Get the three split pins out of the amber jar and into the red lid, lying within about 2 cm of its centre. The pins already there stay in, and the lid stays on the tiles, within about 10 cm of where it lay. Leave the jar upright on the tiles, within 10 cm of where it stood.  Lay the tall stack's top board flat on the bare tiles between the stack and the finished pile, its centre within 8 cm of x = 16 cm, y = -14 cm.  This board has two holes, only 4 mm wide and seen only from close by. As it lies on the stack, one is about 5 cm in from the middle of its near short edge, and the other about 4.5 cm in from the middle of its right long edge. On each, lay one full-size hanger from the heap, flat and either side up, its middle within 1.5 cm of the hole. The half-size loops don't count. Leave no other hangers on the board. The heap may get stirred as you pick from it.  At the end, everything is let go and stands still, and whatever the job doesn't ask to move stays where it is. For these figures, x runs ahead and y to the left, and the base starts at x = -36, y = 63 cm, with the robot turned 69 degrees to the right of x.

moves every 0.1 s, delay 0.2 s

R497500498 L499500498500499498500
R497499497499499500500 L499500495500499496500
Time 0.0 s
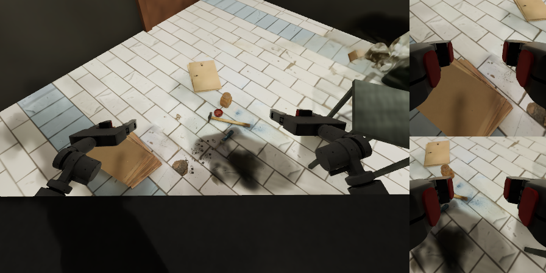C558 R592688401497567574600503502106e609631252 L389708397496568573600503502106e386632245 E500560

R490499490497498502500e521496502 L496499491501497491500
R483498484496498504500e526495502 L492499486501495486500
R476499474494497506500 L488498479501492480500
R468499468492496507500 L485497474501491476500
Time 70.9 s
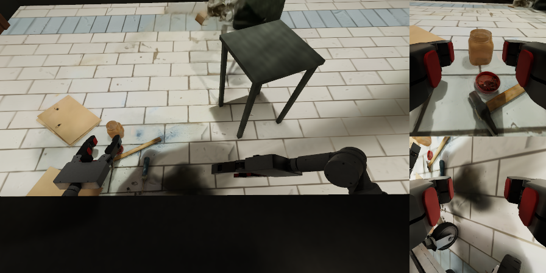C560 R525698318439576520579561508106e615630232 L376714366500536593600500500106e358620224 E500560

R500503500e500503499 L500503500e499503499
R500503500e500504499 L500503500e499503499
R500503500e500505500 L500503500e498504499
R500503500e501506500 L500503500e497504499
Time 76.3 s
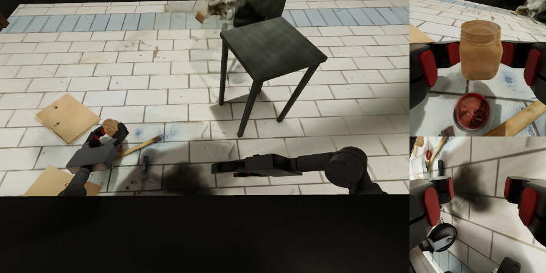C559 R522696324439576521579561508106e612628237 L381712388501535593597477508047e362623240 E500560

L531501477500487465490
L531501477499487465490e520508475
L521500485500487465490e516506480
L512498491500488465490
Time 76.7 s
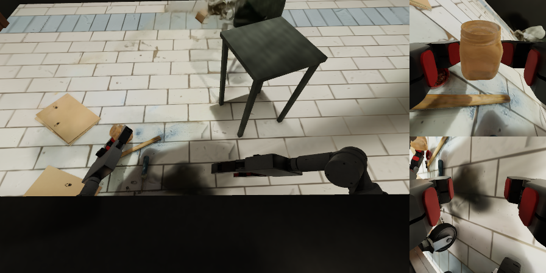C559 R522696324439576521579561508106e612628237 L395712379501535594570433525047e367625233 E500560

L504496497501488466490
L499496501501488466490
L497496502501488465490
L496497502501488465490
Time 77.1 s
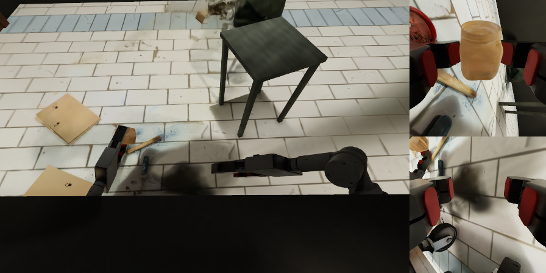C559 R522696324439576521579561508106e612628237 L397711377501534594522408533047e370626229 E500560

L494498502501489468490
L493499502502490470490e501501501
L492501501502492474490e502501502
L494502501501493478490
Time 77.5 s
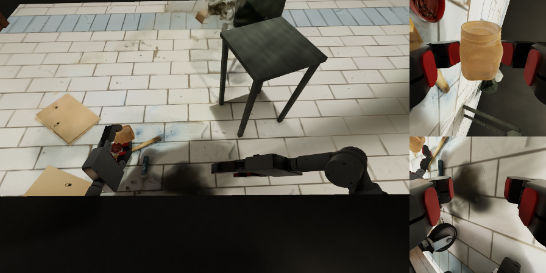C559 R522696324439576521579561508106e612628237 L395710377502531595471409530047e369626230 E500560

L494503501501495483490
L495502500501496486490
L497502500501497491490
L498501500501498494490
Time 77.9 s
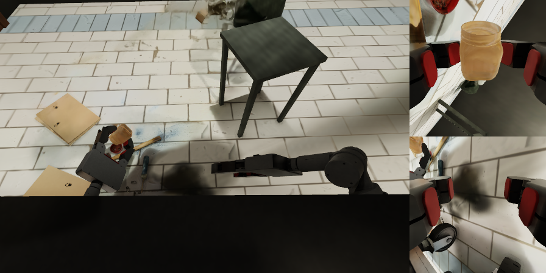C559 R522696324439576521579561508106e612628237 L392711377502529596445421525047e369626231 E500560

hold
hold
hold
hold
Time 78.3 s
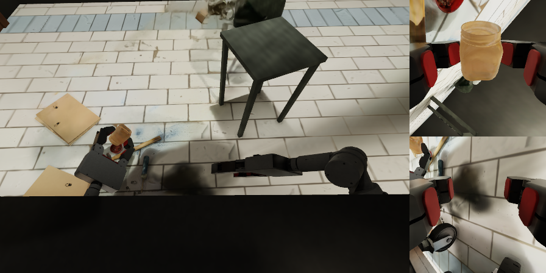C559 R522696324439576521579561508106e612628237 L392711377502528596440424523047e369626233 E500560

L499502500500499496490
L498504500500498493490
L496505499500497489490
L494506499501496485490
L494506499501496485490
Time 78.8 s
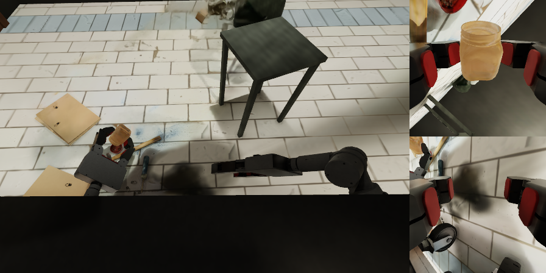C559 R522696324439576521579561508106e612628237 L391712377502528596432430522047e369626234 E500560

L495504500501496488490
L496504500501497489490
L496505499501497488490
L496505499501497488490
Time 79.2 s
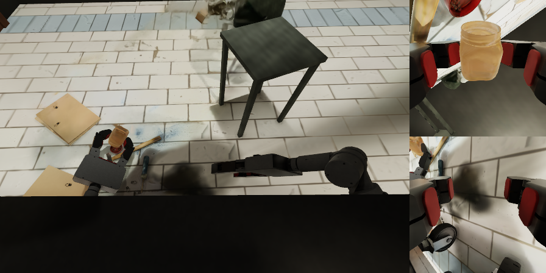C559 R522696324439576521579561508106e612628237 L389714377502526596419444517047e370626237 E500560

L496504499501497489490
L496503499501497489490
L497503499501497489490
L497502499501497489490
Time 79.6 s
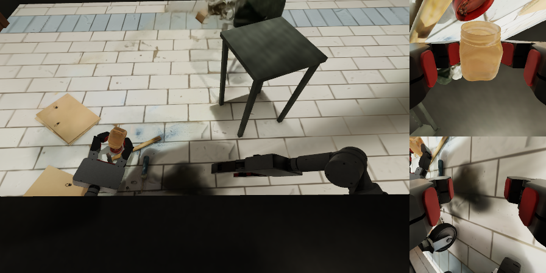C559 R522696324439576521579561508106e612628237 L386716376501525597410458512047e372627240 E500560

L497502499501498489490
L498502499501498488490
L498501499501497488490
L498500500500497489490
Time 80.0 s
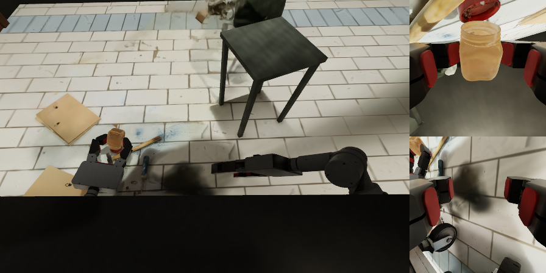C559 R522696324439576521579561508106e612628237 L385717375502524597404474508047e373627242 E500560

L498501499500497489490
L498501499500497489490
L499501499500498489490
L499500500500498491490
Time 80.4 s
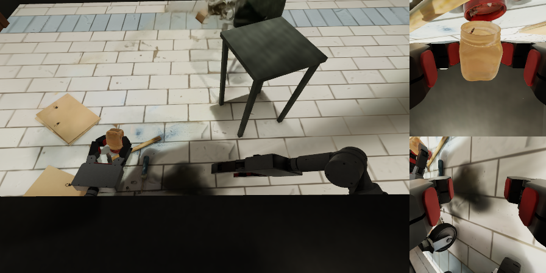C559 R522696324439576521579561508106e612628237 L384717375501523597401490503047e374627243 E500560

L499500500500499493490
L499501500500499497490
hold
hold
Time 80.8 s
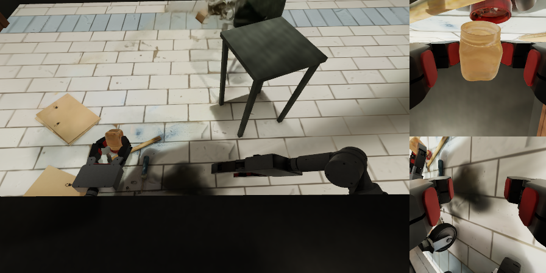C559 R522696324439576521579561508106e612628237 L384717375502523597400500502047e374627244 E500560

hold
hold
L501497500500501503490
L502495500499502507490
L504490501499504514490
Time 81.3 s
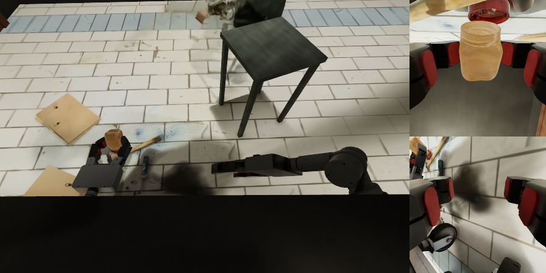C559 R522696324439576521579561508106e612628237 L385716375502523597400498502047e373627242 E500560

L506488501499505519490
L508489501498506526490
L509493501498508531490
L509497501498510535490
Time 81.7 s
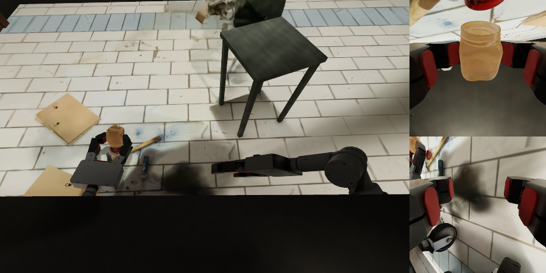C559 R522696324439576521579561508106e612628237 L388711376502524597405470510047e368626237 E500560

L510497502497511538490
L510497503497511539490
L507498503498512539490
L503499505498512539490
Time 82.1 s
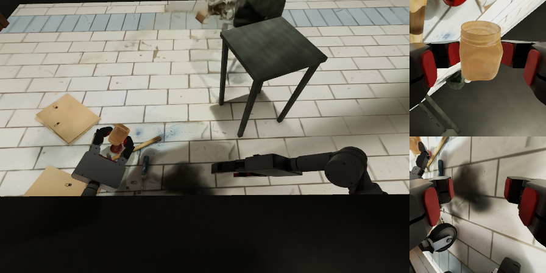C559 R522696324439576521579561508106e612628237 L392708378502529596438426524047e367625231 E500560

L499498507498512539490e512504488
L495499508499513539490e510503490
L492500508499514539490
L489500510499514539490
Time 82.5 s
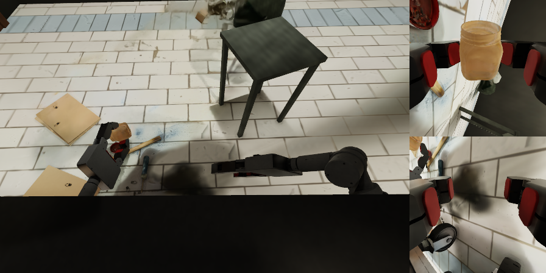C559 R522696324439576521579561508106e612628237 L391708380502532595494406532047e369625228 E500560

L486500511499514538490
L486501511499514538490
L486502511499514539490e509503501
L486504511499514538490e511504503
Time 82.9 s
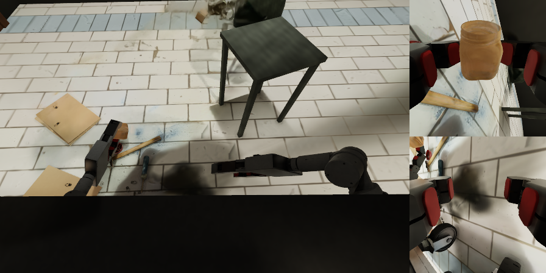C559 R522696324439576521579561508106e612628237 L386708384502535594553420529047e370626228 E500560

L487506510500514537490
L489510510500513534490
L488512510501511531490e499501518
L490512508501510526490
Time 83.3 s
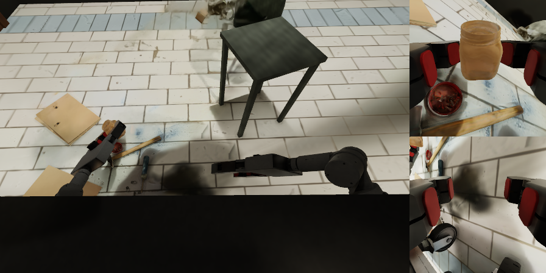C559 R522696324439576521579561508106e612628237 L379711388501537593590460515047e372626232 E500560

L493510507500509522490
L494508506500507518490
L496507504501506514490
L498508502501503508490
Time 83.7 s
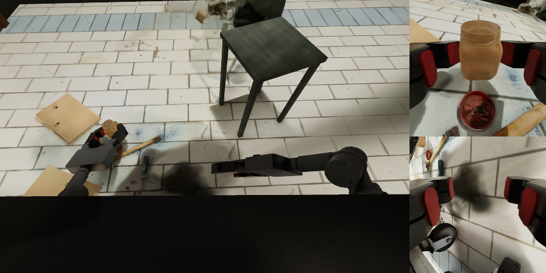C559 R522696324439576521579561508106e612628237 L376715391500537593600492503047e371626238 E500560

L498508502500501504490
L499509502
L500510501
L500505501
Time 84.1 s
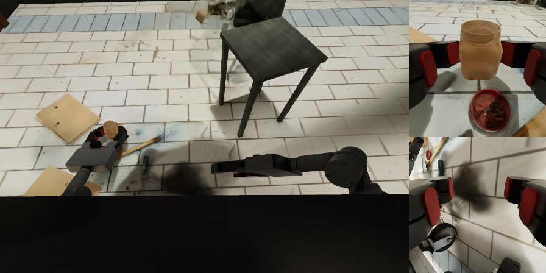C559 R522696324439576521579561508106e612628237 L375719391500537593600500500047e371626242 E500560

hold
hold
hold
hold
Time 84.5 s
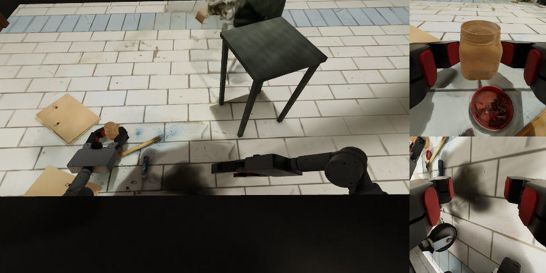C559 R522696324439576521579561508106e612628237 L375721391500537593600501500047e371626245 E500560

L500501500500500500540
L499501500500500500540
L500500500500500500540
L500501499500500500527
L500501500500500500537
L500501500500500500513
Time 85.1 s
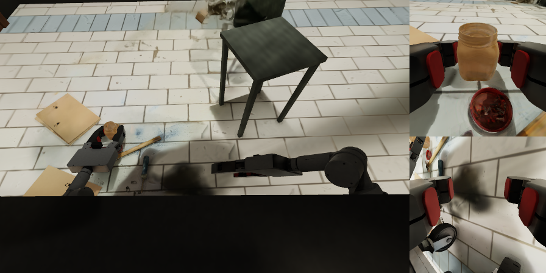C559 R522696324439576521579561508106e612628237 L375720392500536593600500500096e371626245 E500560

hold
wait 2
L500498494
L499496487
L500493479
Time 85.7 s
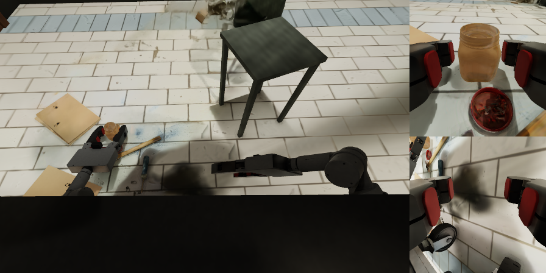C559 R522696324439576521579561508106e612628237 L375719391500536593600500500106e371626242 E500560

L499491473
L499486472
L500481473
L499480478
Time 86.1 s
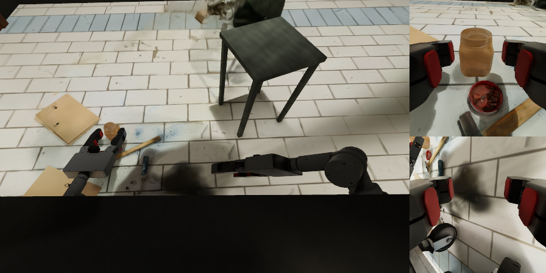C559 R522696324439576521579561508106e612628237 L376715382500536593600500499106e370625230 E500560

L500482481
L500487486
L500492490
L500497495
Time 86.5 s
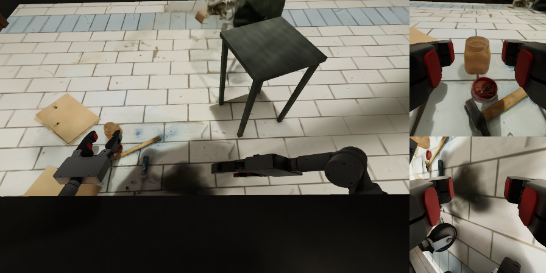C559 R522696324439576521579561508106e612628237 L375706375500536593600500499106e371624217 E500560

hold
hold
hold
hold
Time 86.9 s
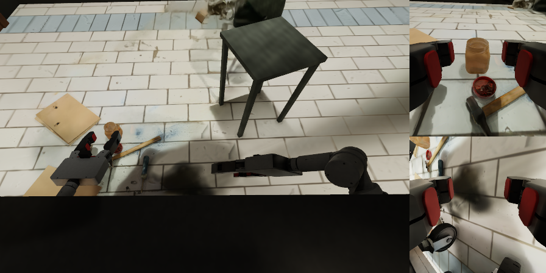C559 R522696324439576521579561508106e612628237 L375705373500536593600500499106e372623214 E500560

hold
hold
hold
hold
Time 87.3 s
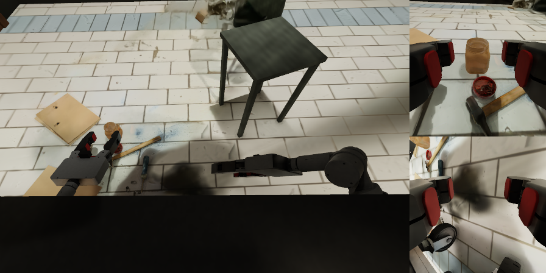C559 R522696324439576521579561508106e612628237 L375705373500536593600500499106e372623214 E500560

hold
hold
hold
hold
